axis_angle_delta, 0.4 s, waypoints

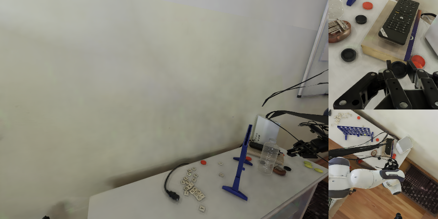R 472 -424 52, 55 55 -63, 77 -63 12, 30. Camera 115 542 539, 89 -34 -30, -36 -93 1

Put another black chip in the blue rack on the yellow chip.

position: -0.9 7.8 12.3; rotation: -0.61 -0.35 0.72 43.2; gripper: 0.0
